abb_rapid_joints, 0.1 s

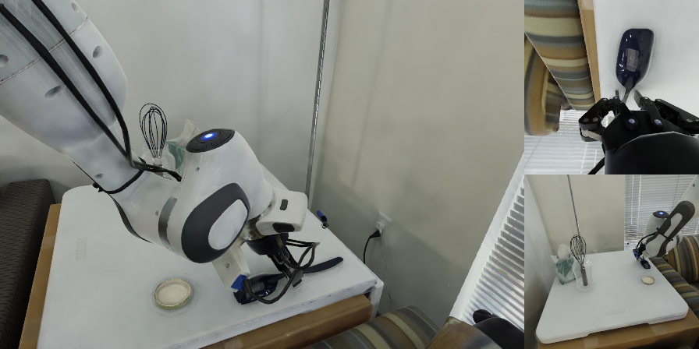R joints 2 66 -14 -85 3 175 25, 769 -155 18, 41 -23 -88, 50 87 1, 40. Camera 310 -354 477, 77 46 -44, 54 -84 6
MoveAbsJ [2.1,66.0,-14.5,-84.8,3.5,175.5,25.0], vmax, fine, tool0;
g_MoveTo 40.1;

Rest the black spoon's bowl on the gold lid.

MoveAbsJ [2.3,65.6,-14.5,-85.4,3.4,175.5,24.9], vmax, fine, tool0;
g_MoveTo 36.2;
